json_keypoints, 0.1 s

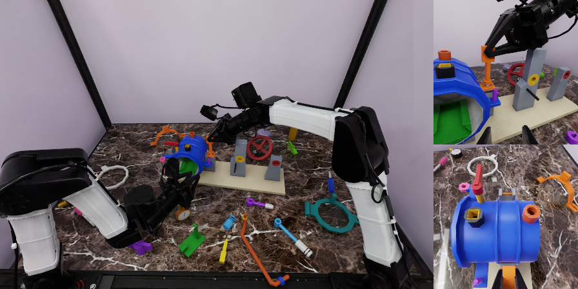R 407 17 174, 14 80 -59, 99 -16 1, 9. L 268 69 131, 82 -57 0, -56 -82 13, 30. Camera -173 -25 634, 76 3 -65, 2 -100 -2
{"right": {"points": [390.3, -78.2, 244.6, 392.1, 19.9, 174.0, 421.2, 15.1, 174.2]}, "left": {"points": [168.9, 136.7, 130.9, 253.9, 48.5, 134.7, 281.8, 89.2, 128.1]}}

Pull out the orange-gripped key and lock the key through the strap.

{"right": {"points": [388.6, -78.6, 249.0, 395.1, 20.1, 180.3, 414.9, 16.8, 180.5]}, "left": {"points": [168.9, 136.7, 130.9, 253.9, 48.4, 134.8, 281.9, 89.3, 128.2]}}
